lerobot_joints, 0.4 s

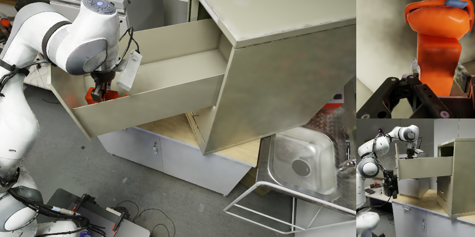R joints 32 7 -51 -60 23 59 -113, 488 -34 532, -3 27 -96, -97 -23 -3, 57. Camera 149 -455 1115, 52 21 -83, 40 -92 2
{"j1.pos": 32.0, "j2.pos": 7.3, "j3.pos": -51.5, "j4.pos": -60.0, "j5.pos": 22.6, "j6.pos": 59.3, "j7.pos": -112.6, "grip.pos": 65}

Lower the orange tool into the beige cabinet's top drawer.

{"j1.pos": 34.6, "j2.pos": 6.3, "j3.pos": -50.9, "j4.pos": -62.0, "j5.pos": 17.2, "j6.pos": 61.3, "j7.pos": -112.1, "grip.pos": 20}
